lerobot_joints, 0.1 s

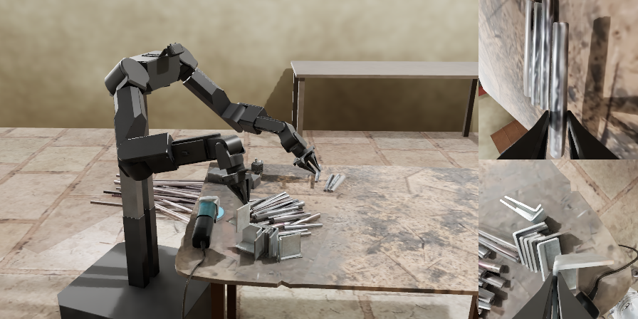R joints -43 44 31 -79 -44 -37 80, 536 -451 177, 38 -17 -91, -42 -91 0, 4. L joints 44 -18 -39 60 -26 -42 -39, 628 201 46, 66 11 -74, -74 -6 -67, 20. Camera 969 -1739 804, -31 89 -34, 94 33 0
{"right_j1.pos": -42.8, "right_j2.pos": 44.1, "right_j3.pos": 30.8, "right_j4.pos": -78.7, "right_j5.pos": -44.3, "right_j6.pos": -36.7, "right_j7.pos": 80.5, "right_grip.pos": 4, "left_j1.pos": 43.8, "left_j2.pos": -18.1, "left_j3.pos": -38.7, "left_j4.pos": 59.7, "left_j5.pos": -26.4, "left_j6.pos": -41.9, "left_j7.pos": -39.3, "left_grip.pos": 20}

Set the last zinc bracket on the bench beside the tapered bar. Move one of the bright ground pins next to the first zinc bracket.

{"right_j1.pos": -44.2, "right_j2.pos": 45.0, "right_j3.pos": 35.7, "right_j4.pos": -80.5, "right_j5.pos": -47.5, "right_j6.pos": -39.7, "right_j7.pos": 79.0, "right_grip.pos": 0, "left_j1.pos": 40.6, "left_j2.pos": -11.3, "left_j3.pos": -36.0, "left_j4.pos": 65.0, "left_j5.pos": -22.5, "left_j6.pos": -43.8, "left_j7.pos": -51.1, "left_grip.pos": 0}
